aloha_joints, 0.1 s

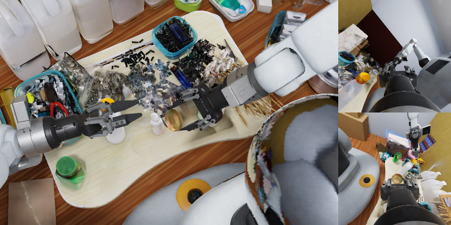R joints 57 51 -129 129 52 0 7, 341 -18 177, 23 64 -74, 92 12 38, 52. L joints 153 32 -75 -91 -109 -1 76, 355 70 296, -17 -98 7, -69 17 71, 73. Camera -34 177 1230, 35 -16 -92, -43 -90 0
[2.667, 0.563, -1.316, -1.597, -1.901, -0.018, 1.324, 0.72, 0.994, 0.893, -2.244, 2.254, 0.912, 0.003, 0.125, 0.51]

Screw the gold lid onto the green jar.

[2.667, 0.563, -1.316, -1.597, -1.902, -0.018, 1.324, 0.71, 1.002, 0.789, -2.300, 2.247, 0.750, 0.153, 0.155, 0.11]
